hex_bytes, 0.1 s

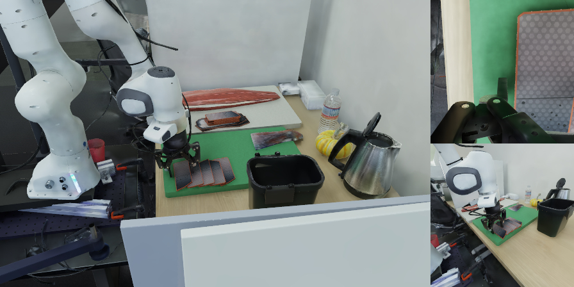R -105 704 846, 10 99 2, 98 -11 17, 66. Camera 741, 0 57 82, 100 0 0

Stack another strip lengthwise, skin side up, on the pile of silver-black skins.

80580580180080080060C
